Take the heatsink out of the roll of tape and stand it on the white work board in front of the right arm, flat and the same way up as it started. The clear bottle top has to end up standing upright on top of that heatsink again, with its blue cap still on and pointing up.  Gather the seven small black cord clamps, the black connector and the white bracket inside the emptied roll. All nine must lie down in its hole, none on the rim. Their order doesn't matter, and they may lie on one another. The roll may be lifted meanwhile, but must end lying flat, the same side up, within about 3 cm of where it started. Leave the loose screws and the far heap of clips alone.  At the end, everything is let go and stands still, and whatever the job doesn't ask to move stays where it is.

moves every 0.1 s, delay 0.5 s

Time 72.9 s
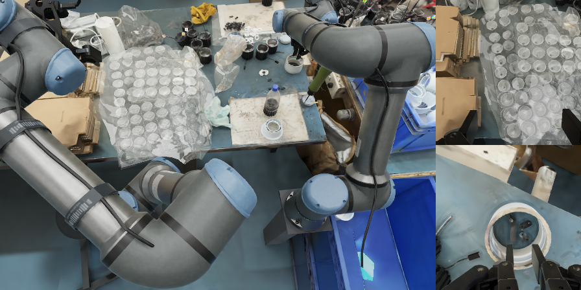C562 R588721483500600500550500414022 L402634384495587549599500510088

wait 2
R481505491
R442518469
R410530446500499500500
R420528446
R460514470
R490503492
hold
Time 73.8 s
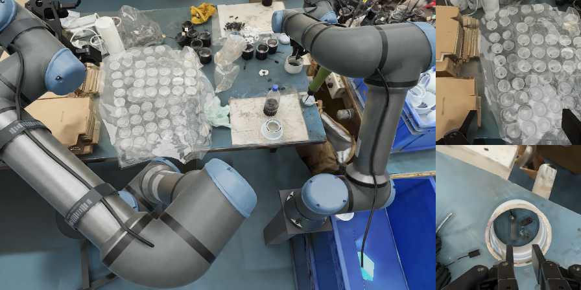C562 R584721481500600500550500414022 L402634384495587549599500510088

hold
hold
R500507500500498499505
R499513500500496500505
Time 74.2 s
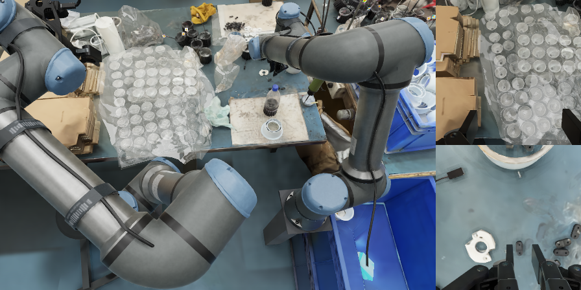C562 R561729466500600500551500414022 L402634384495587549599500510088

R499514500500495500505
R499514499499497500491
R500514499499499500491
R500514499500500500491
R499513499
R500513499
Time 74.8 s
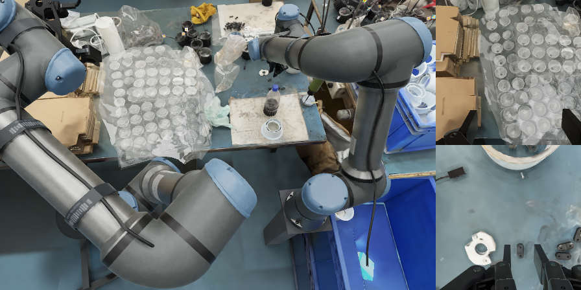C562 R560731466500600500554500416027 L402634384495587549599500510088

R500513499
R500510499
R500506499
R500504499
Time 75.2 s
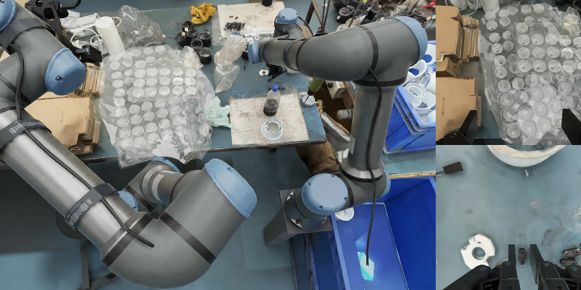C562 R560735466500600500555500417018 L402634384495587549599500510088

R500503499499500500491
R500502499499500500491
R500502499499500500491
hold
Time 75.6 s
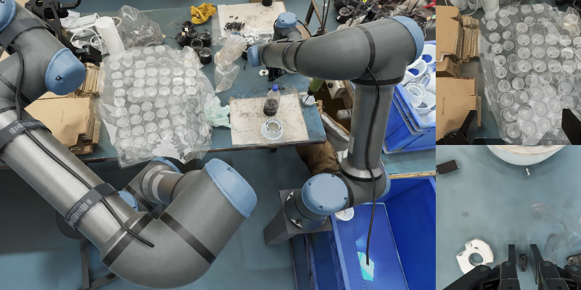C562 R560739466500600501555501417018 L402634384495587549599500510088

hold
hold
hold
hold
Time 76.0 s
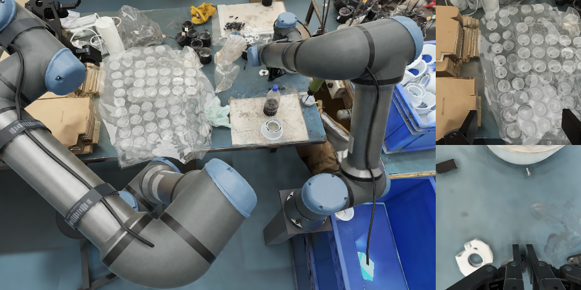C562 R560739466500600500555500417009 L402634384495587549599500510088

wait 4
R500495499
R500489499
R500483500
R499481501
R499481501
R500487501
R500493501
R500498500
R499498500
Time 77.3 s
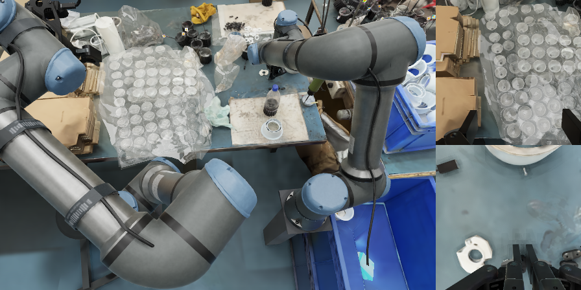C562 R560736466500600499555499417008 L402634384495587549599500510088

R499498500
R499498501
hold
hold
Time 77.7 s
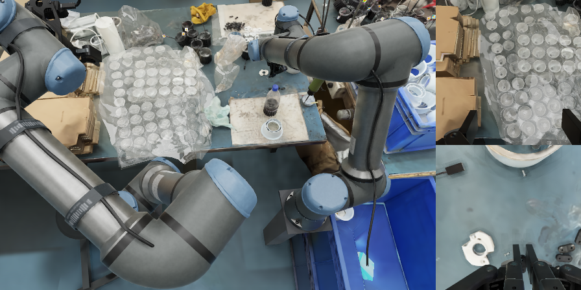C562 R560732466500600499555499417008 L402634384495587549599500510088

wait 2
R507496507500501500500
R524487523500504500500
R547478540500507500500
R563473547500509499500
R564474541500509499500
R549481528500507500500
R524493512499503500500
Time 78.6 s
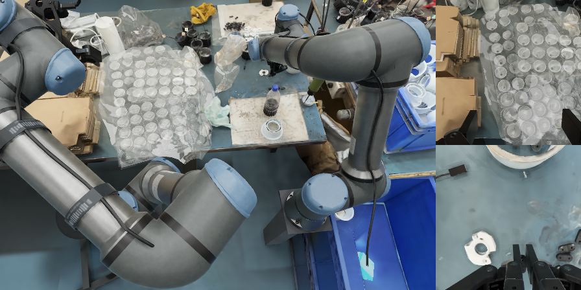C562 R562731468500600500554500416008 L402634384495587549599500510088

R506500502
R501503500
R500502500
R501502500
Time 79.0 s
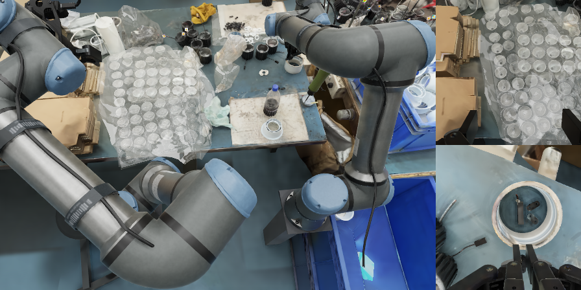C562 R584720485500600500544500410008 L402634384495587549599500510088

R501502499
R501502500
hold
hold
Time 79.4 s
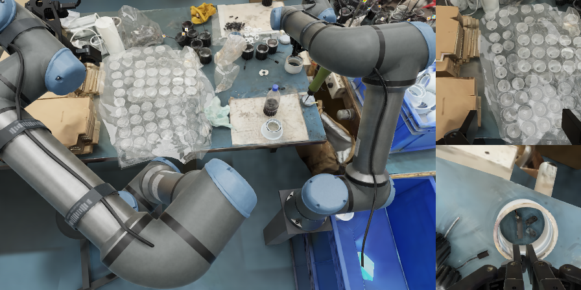C562 R585719485500600500544500410008 L402634384495587549599500510088

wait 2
R500506500
R500512500
R500517500
R500517500
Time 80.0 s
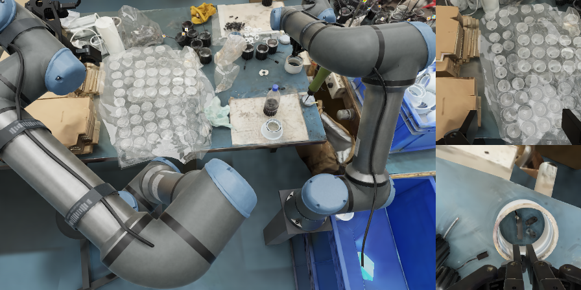C562 R586720485500600499544499410008 L402634384495587549599500510088

R500515499
R500515499
R500516500
R500517500
R500516500
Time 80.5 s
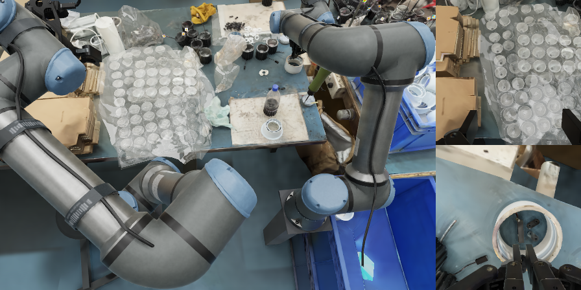C562 R586724485500600500544499410008 L402634384495587549599500510088

R500514499
R500510500
R500504500500500500510
R500500500500500500510
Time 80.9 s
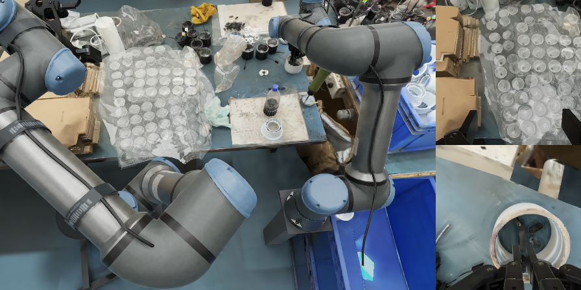C562 R586729485500600500544499410008 L402634384495587549599500510088

R501493500501500500509
R501487499
R502482499
R502482499
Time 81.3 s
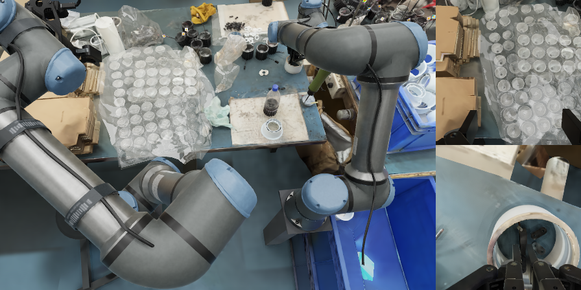C562 R586734485500600499544499410009 L402634384495587549599500510088

R503481500
R502482500
R501488500
R500494500
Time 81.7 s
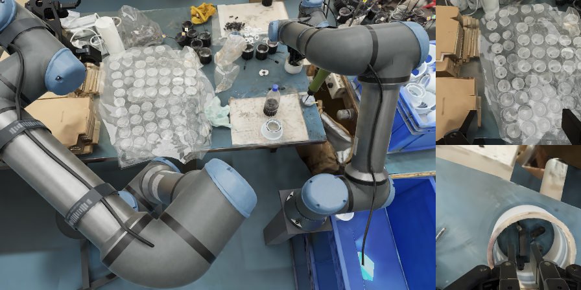C562 R586731485500600500544500410018 L402634384495587549599500510088

R500497500
R500497500
hold
hold
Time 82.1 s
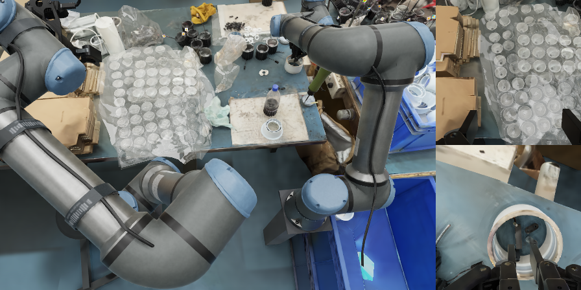C562 R587726485500600500544500410018 L402634384495587549599500510088

hold
hold
R496500494500501499500
R484501476500503496500
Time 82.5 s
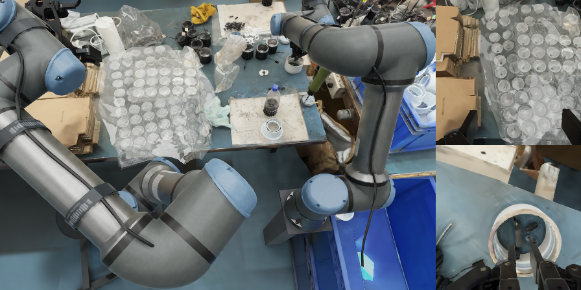C562 R587725485500600500544500410018 L402634384495587549599500510088

R471502453502506491500
R465502434504507488500
R470503428505508488500
R479503435506507490500
R489503455505505493500
R495501479503502497500
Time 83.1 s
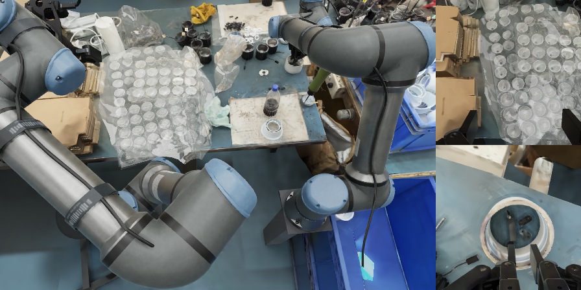C562 R584725479504600500542499409018 L402634384495587549599500510088

R498500496
hold
hold
hold
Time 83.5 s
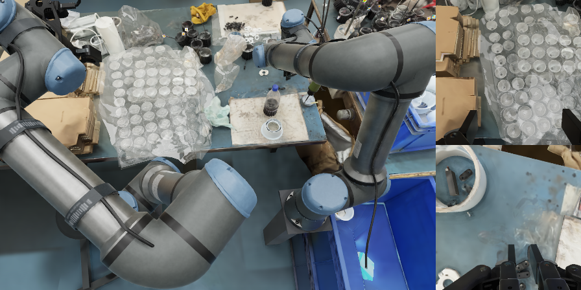C562 R575726455518598505533499406018 L402634384495587549599500510088

hold
R500506500
R500513500
R500518500
R500518499
R500517499
R501516499499501499500
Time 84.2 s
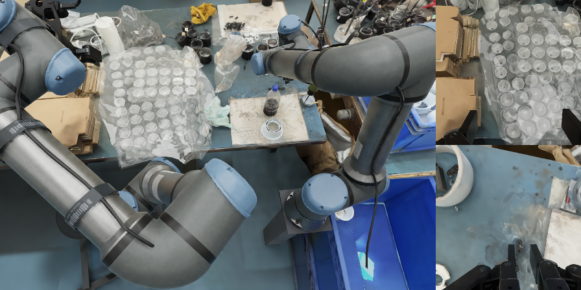C562 R574726451520598507532500405018 L402634384495587549599500510088

R500513500
R500512500
R499511500
R500511499
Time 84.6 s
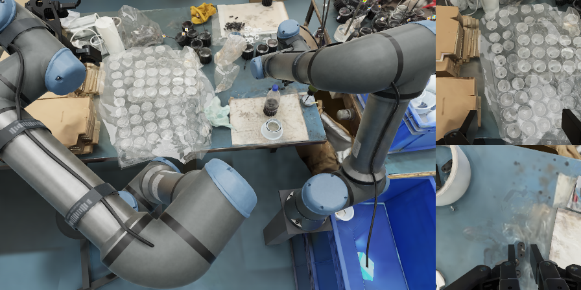C562 R574732452519598507532500405018 L402634384495587549599500510088

R500509499
R500505499
R500503499
R500501499500500500490
